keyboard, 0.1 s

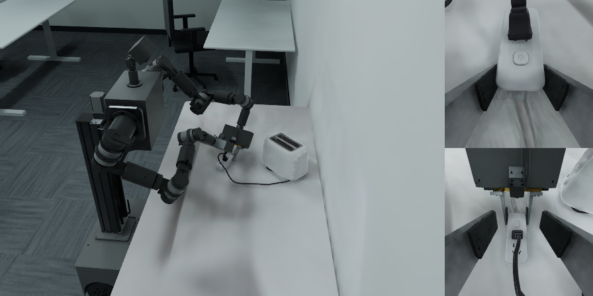R 13 1147 1682, 39 67 64, 85 0 -52, 54. L 37 1240 1727, -33 76 -56, -86 -1 51, 49. Camera 1262, 0 56 83, 100 0 0

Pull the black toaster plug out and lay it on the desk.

R> r1 w1 x2 L> x11
